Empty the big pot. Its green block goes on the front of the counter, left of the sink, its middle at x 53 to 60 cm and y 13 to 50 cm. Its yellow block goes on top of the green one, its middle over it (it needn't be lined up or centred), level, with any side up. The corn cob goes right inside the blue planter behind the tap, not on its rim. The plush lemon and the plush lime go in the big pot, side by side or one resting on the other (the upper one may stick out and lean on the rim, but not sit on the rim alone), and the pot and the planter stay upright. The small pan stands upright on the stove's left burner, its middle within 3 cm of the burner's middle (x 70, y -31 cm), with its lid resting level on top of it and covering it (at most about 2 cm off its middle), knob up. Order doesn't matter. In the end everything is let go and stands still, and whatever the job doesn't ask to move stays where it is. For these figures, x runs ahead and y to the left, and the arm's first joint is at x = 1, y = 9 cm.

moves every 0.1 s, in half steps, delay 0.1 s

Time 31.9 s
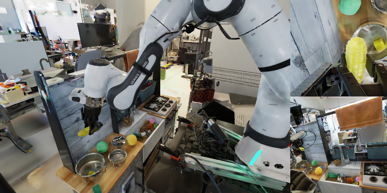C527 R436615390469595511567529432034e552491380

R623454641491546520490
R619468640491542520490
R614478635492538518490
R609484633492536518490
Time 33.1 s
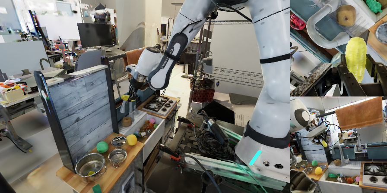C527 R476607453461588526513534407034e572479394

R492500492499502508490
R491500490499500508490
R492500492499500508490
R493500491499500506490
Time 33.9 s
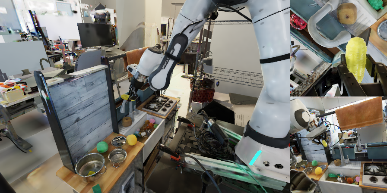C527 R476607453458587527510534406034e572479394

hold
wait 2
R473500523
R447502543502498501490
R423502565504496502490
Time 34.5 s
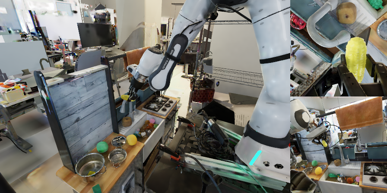C527 R475607453457587527510534406034e572480395

R409506581506494502490
R407514591510492502490
R411520593513490501490
R418532587514488502490
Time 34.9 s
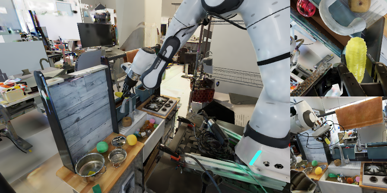C527 R464606461454584528510537407034e568486399

R424540583514488502490
R435552570512488498490
R446560560508490497490
R460564548503492493490
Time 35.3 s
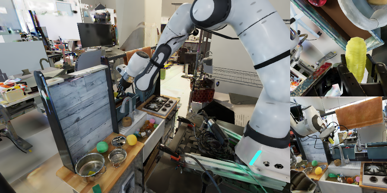C527 R454611470452582530512541409034e562495405

R468564539498494488490
R476558531495496487490
R480552526493498486490
R488546523491498485490
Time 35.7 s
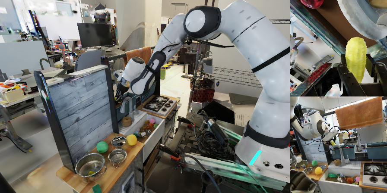C527 R451621472455585528515538409034e559504409

R491542520491498485490
R497526516496498490490
R503510514499498493490
R502504512501498494514
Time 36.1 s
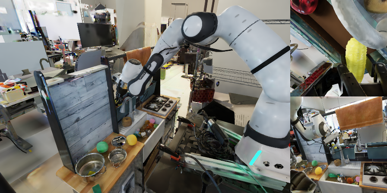C527 R451626473459588525516534407034e558508411

R502502512502498494511
R502500512502498494511
R502500512502498494505
R502500512502498494500
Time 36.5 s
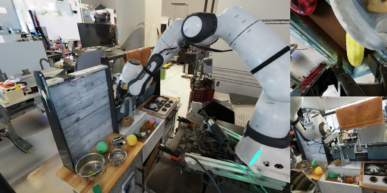C527 R451627473459588525516534407045e558509411

R501500513502498494500
R502500512
R501500509
R498502506
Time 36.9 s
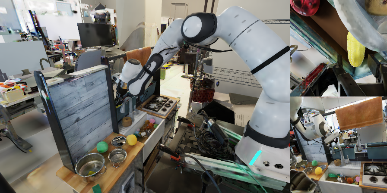C527 R451627474461588525517534407045e558509411

hold
hold
hold
hold
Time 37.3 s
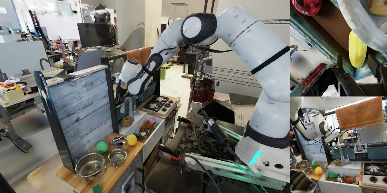C527 R451627474461589526518534408045e558509410

hold
hold
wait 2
R510478491497502503500
R520460483495502507500
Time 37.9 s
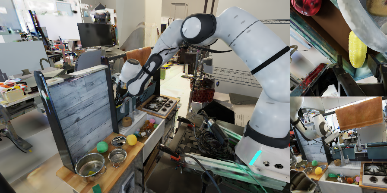C527 R451627474461589525517534408045e558509410

R531442474494504508500
R543430466494506508500
R559426453495508507500
R573426440498512504500
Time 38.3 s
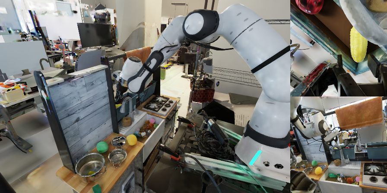C527 R452622474459588525515534407045e560505410

R591442415494518504500
R607456396491522505500
R611482377487530505500
R611502367483536504500
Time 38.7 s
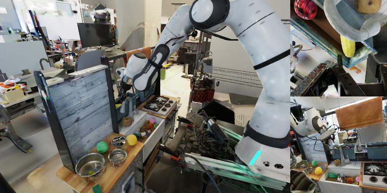C527 R459616466459587527508533406045e562495403

R557530355479548498500
R503548345476558494500
R464552333475566494500
R450556327473572491500
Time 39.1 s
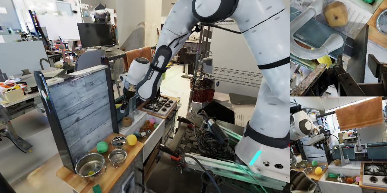C527 R465621447467590527487524404045e557489389

R448558335473576491500
R448562350474580489500
R447566363474580489500
R447568369474580489500
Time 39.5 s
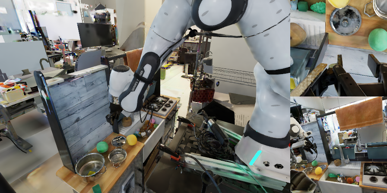C527 R456629418481596522454511412045e547493369

R444572365474580489500
R440576359472580488500
R439576357471582488500
R437576356471582488500
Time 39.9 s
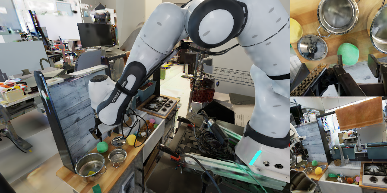C527 R447637394493599512425503434045e540501359

R441570373475576487500
R445566390477570488500
R460550426484556491500
R475538457490544493500
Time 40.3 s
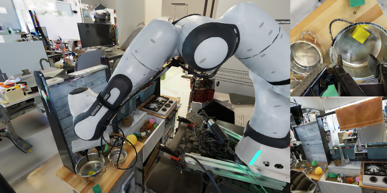C527 R439646371500600499407500462045e535513354

R490524487494530493500
R498512504496520494500
R502506512498514495500
R505504515499512497500
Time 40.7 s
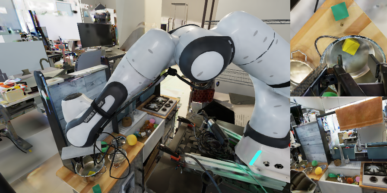C527 R436649366502600496404501472045e534519353

R506504516499512497500
R508506517500512496500
R507506514499508497500
R505504509
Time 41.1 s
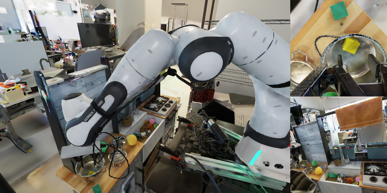C527 R437649367502600496403501476045e534519353

hold
hold
hold
hold
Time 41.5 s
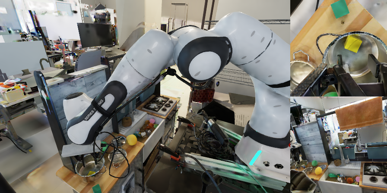C527 R437650368503600495402502478045e533519354

hold
R498498504
R500498504
R500498504
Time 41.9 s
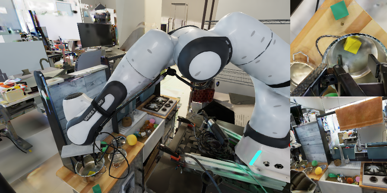C527 R437650367503600495403501478045e533519354

hold
hold
hold
R496500500496514498500
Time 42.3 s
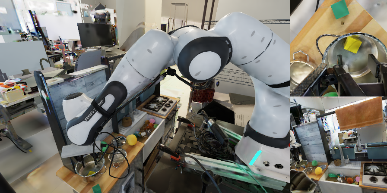C527 R437650368503600495403502477045e533519354

R492500499493528497500
R494500498488546497500
R498502495484560496500
R506502492482562497500
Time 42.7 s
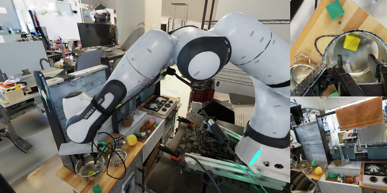C527 R437649369503600494400502492045e533519355

R513500490482558497500
R499522487485542500500
R486546481488526503500
R486564481490514504500
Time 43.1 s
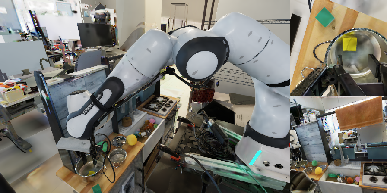C527 R437650369501599487402503517045e533520357

R484574482491508505500
R483576489493506506500
R482572492495504507500
R483558495496504505500
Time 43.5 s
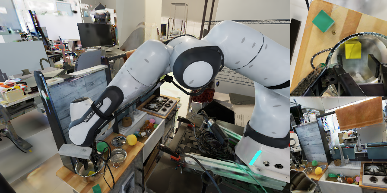C527 R437659367501599485402504520045e532526357

R485546494496502505500
R492524494498502504500
R497508497499500502500
R497500497
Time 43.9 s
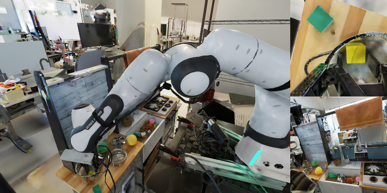C527 R437665368502599486402504520045e531531358

R495498496
R495498496
R497498497
R497498497
R497500497
R498500495
R498500495
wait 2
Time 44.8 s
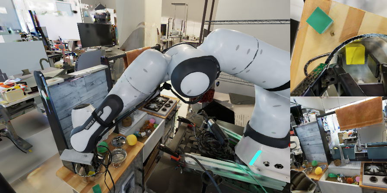C527 R437665367501599485402504520045e531531357

hold
hold
hold
R503502503
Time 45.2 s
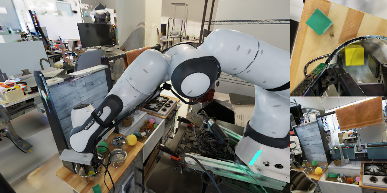C527 R437665367501599485402504520045e531531357

hold
hold
hold
hold
hold
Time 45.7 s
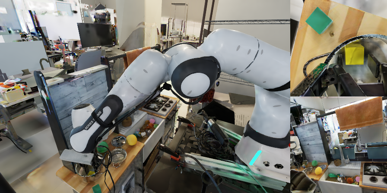C527 R437665367501599485402503520045e531531357

hold
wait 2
R498500499500500500460
R498500499500500500460
R498500499500500500460
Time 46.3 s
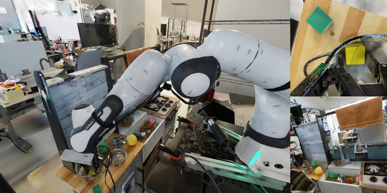C527 R437665367501599485402504520038e531531357

R498498499500500500468
R499498497500500500471
R499498497500500500471
R501498498500500500471
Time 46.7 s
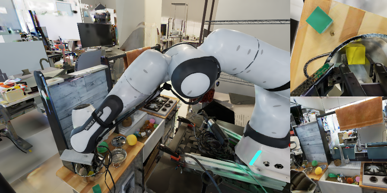C527 R437665367501599485402503520030e531531357

R501498498
R508474501503500499490
R516448504504498495490
R517428507504498495490
R518414508504498495490
R523410508503500493490
R527412507501500492490
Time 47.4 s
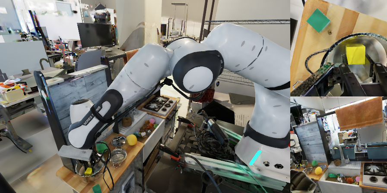C527 R435658368499599487402502520030e532526356

R536412496501492492490
R543412486501484494490
R564432442501474498490
R584450405502468501490
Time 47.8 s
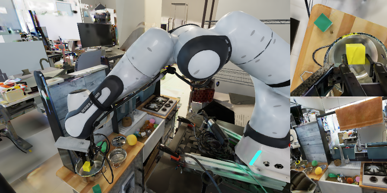C527 R436647366499599486401501516030e534517354

R584504399504464502490
R579552410504462502490
R558566451504472500490
R536562487503482499490
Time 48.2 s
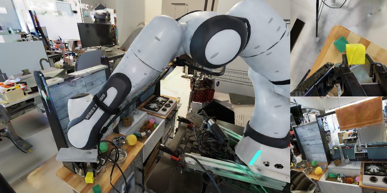C527 R444648351500599485400500500030e537510349

R515538511501490498490
R502518516
R495504513
R492500508
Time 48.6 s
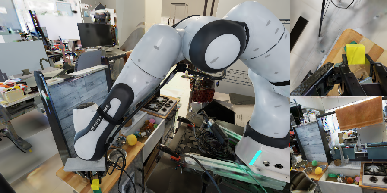C527 R449654350501599485400500495030e536512348

R492500503
R493500501
R492500503
R494500504
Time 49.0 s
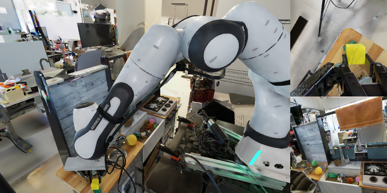C527 R448654350501599485400500494029e536512349

R498502504
hold
R503504499
hold
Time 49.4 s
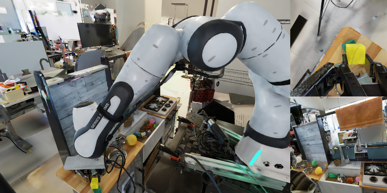C527 R447653351501599485400500494029e536512350

hold
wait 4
R493512501499502502490
R484524502498500504490
R485530500
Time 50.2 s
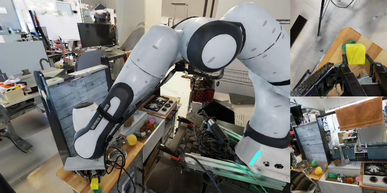C527 R447654351501599485400500493029e536513350

R485530500497502503490
R489526500
R493520501
R499508502499502502490
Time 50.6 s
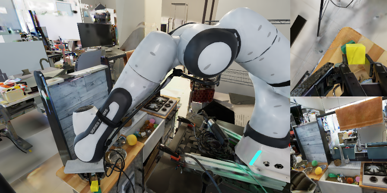C527 R447658351501599485400500494029e535516351

R507500503502500501490
R507502503502500501520
R507502503502500501520
R507502503502500501520
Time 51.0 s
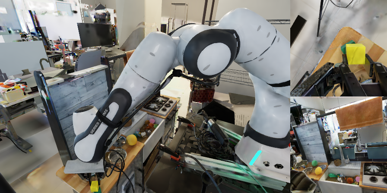C527 R447658351501599485400500494033e534517351

R507502503502500501513
R507502503502500501505
R507500503
R506500502
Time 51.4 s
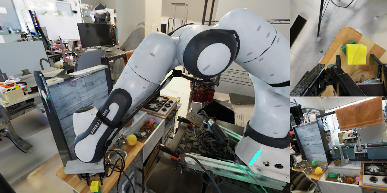C527 R447659351501599485400501494049e534517351

R503500503
R501498503
hold
R500496500
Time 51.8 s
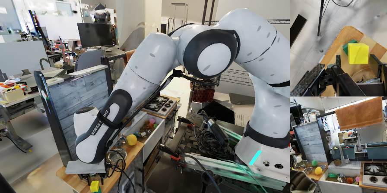C527 R447659351501599485400500494049e534517351

R501496498
R501496498
R503496499
R503496499
R503496499
R501494498
R501496498
hold
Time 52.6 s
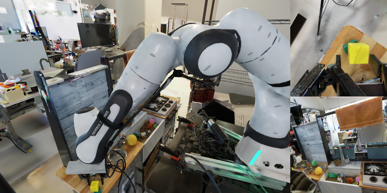C527 R448659351501599486400500494049e534516350

hold
hold
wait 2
R509470504503500499500
R520440509504500495500
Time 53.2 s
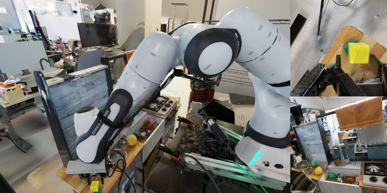C527 R448659351501599486400500494049e535515350

R536430537509510499480
R551432563511520500480
R577452600509524499482
R595472625506524501492
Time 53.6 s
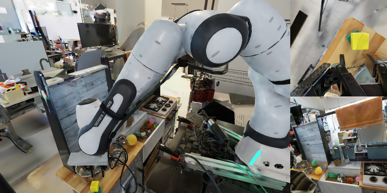C527 R451651357500599490400500498033e538508350

R605498638509526499500
R608512639509526499500
R594532622512522498500
R578548607511518500500
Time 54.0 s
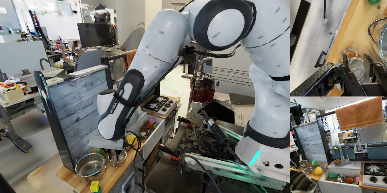C527 R465650378499600495401500513029e541501354

R550542571509512499500
R529534545504508500500
R506524522
R492518508
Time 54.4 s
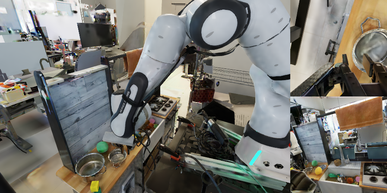C527 R476655390500600499402501521029e541501358

R488514503
R488514503
R488514503
R488514503
R488514503
R488512502
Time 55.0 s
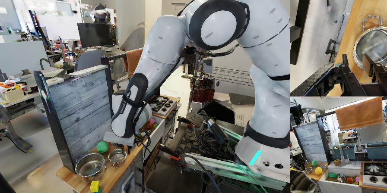C527 R476655390500600500402500522029e541501358

R488510502
R489506500
R493502501
R496500500
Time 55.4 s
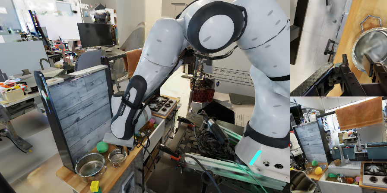C527 R475657390500600500402500521029e540503358

hold
hold
hold
R503498499
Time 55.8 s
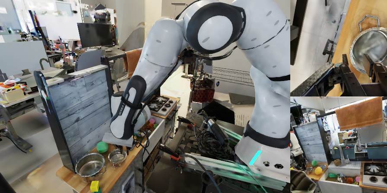C527 R474657391500600500402500521029e539504358

R503498499
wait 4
R494526499
R487554501497500503500
R486568503
R486576507
R489564511
R491548507
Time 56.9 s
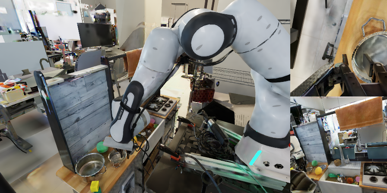C527 R474664390499600498402500521029e537508361

R494524504504500500500
R499504502
R499496502
R499494502
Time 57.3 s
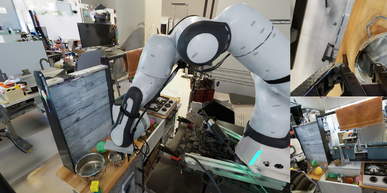C527 R474668391500600498402500521029e536512361

R499494502
R499494502
R499494502
R499496502
R499496502
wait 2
